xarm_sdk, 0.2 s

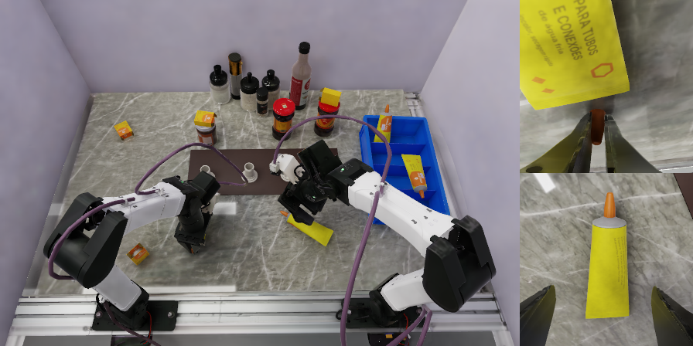R 242 -111 116, 25 43 -87, 87 -50 0, 68. L 173 174 14, 0 -2 -100, -26 -96 2, 11. Camera -181 1 957, 53 -1 -85, -1 -100 0
right.set_servo_cartesian([241.8, -110.7, 116.1, 179.9, -29.5, 60.3])
right.set_gripper_position(696)
left.set_servo_cartesian([172.5, 174.1, 14.3, 179.1, -0.2, -15.3])
left.set_gripper_position(117)

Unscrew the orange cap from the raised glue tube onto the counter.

right.set_servo_cartesian([241.1, -115.3, 109.3, 179.8, -29.5, 59.8])
right.set_gripper_position(707)
left.set_servo_cartesian([171.5, 175.8, 13.3, 179.8, 0.6, -15.7])
left.set_gripper_position(0)
